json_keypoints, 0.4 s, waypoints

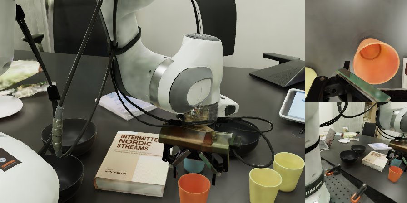R 448 -144 98, 0 -1 -100, -11 99 -1, 87. Camera -198 -314 621, 83 35 -43, 39 -92 0
{"arm": {"points": [448.4, -143.4, 217.8, 453.9, -197.7, 98.2, 442.7, -91.1, 97.4]}}

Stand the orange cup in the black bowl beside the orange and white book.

{"arm": {"points": [450.4, -144.5, 192.6, 456.3, -199.0, 73.1, 445.0, -92.0, 72.2]}}
